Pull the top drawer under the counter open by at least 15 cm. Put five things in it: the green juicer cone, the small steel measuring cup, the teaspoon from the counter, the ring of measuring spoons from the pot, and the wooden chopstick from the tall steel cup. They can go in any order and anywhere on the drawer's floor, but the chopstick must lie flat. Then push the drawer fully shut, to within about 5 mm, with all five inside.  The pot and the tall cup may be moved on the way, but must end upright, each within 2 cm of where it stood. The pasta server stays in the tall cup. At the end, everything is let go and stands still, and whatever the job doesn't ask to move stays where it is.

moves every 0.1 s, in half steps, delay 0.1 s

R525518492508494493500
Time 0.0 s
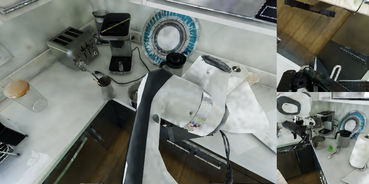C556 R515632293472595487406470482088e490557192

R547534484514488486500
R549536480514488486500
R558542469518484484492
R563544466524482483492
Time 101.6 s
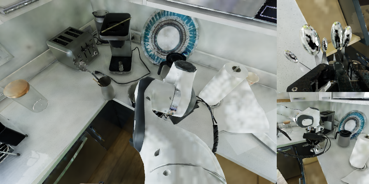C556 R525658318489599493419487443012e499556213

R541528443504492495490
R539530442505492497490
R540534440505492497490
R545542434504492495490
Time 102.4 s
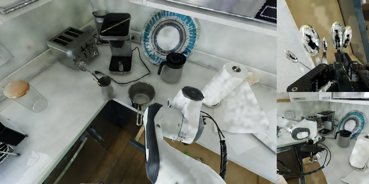C556 R534673302493600493424490436012e503557203

R541532449504494498490
R540538450504494498490
R539544452504494498490
R540546453503494497490
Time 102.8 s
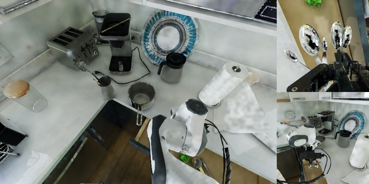C556 R539680295494600495427492432012e504558201

R537558458
R535568466
R532576477
R528582487
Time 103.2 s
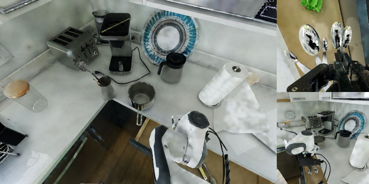C556 R541689290494600497429494430012e504558202

R527588498
R531592507495500496490
R538588510493500492490
R548566508493500487490
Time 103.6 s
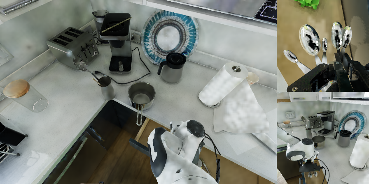C556 R539703289489599500429492430012e501557216

R557568509491498482490
R552570511490498484490
R546568514492498488490
R541562513493498492490e479552609
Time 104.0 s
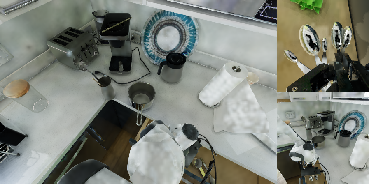C556 R541714289493600498428494431011e489561239

R534550515497498495490
R529538518
R524528522
R519520521
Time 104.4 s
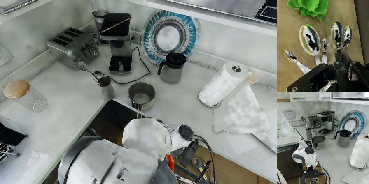C556 R543723288496600495429493430011e487567252

R517516521
R517514521
R517514521
R517514521
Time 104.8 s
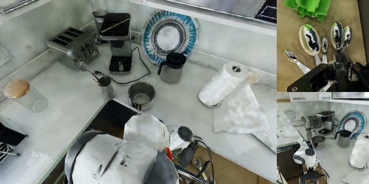C556 R544727288496600495429493430011e487569255

R515512520
R515506520
R515502520
R515498520
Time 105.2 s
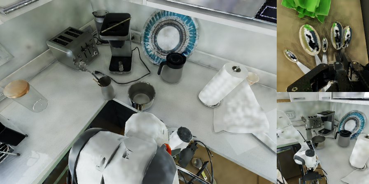C556 R544729288496600494429493430011e488571257

R514496521
R514494521
R514494521
R512494520
R509496515
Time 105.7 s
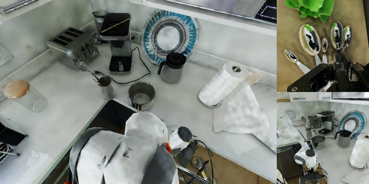C556 R545729289497600495429494430011e488571258

R504498508
hold
R496502499
R496500499
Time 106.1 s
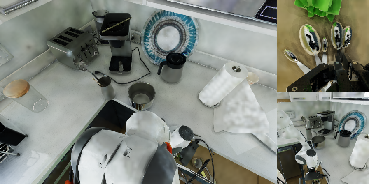C556 R546728290497600496429495430011e488572258

R496500499
hold
R496500499499500502514
R496500499499500502509
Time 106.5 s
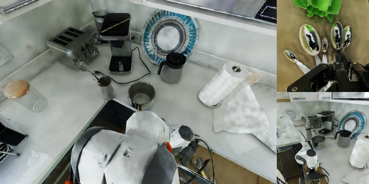C556 R546728290497600496429495430011e488572258

R496500499499500502509
hold
hold
hold
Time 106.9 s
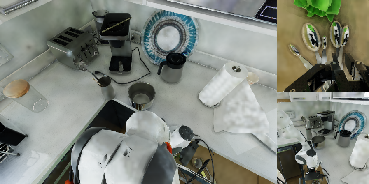C556 R546728290497600496429495430020e488571258

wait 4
R494474495
R493446492
R490408490
R485376490
R470354489506504505500
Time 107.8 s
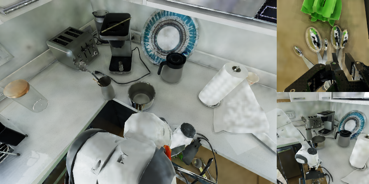C556 R549722289499600492430493429020e487569253

R452350487510506510500
R427352495514508514500e660446164
R414344505520508516500e648478162
R428368514524508512500e615496220
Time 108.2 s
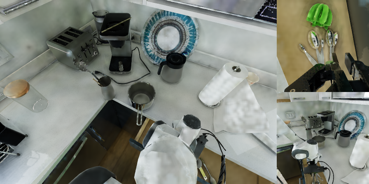C556 R549705286500599486430490429020e493559230

R416356540534510509500e577516241
R397358551539510509500
R376370549535510508505
R364382545532508505505
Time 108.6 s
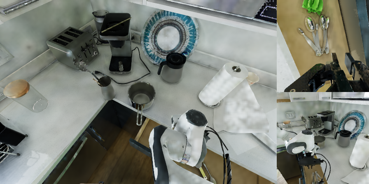C556 R540685291496600497428495431021e504558199

R363390539529508503506
R366394536527508501500
R368396533526508503500
R370396531526510503500
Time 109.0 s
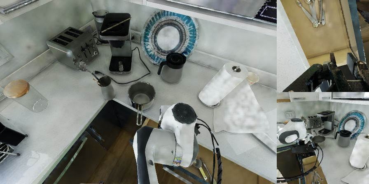C556 R522668299495599510426503433027e505562182

R368398533526510506500
R366400533526510506500
R362406535528510507506
R360410537527510508506
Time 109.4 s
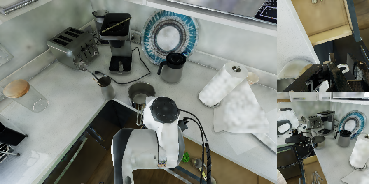C556 R506652306495597523423511437028e505566173

R359414541529510508506
R360414549532510508500
R373426549531510507500
R387440545528510507500
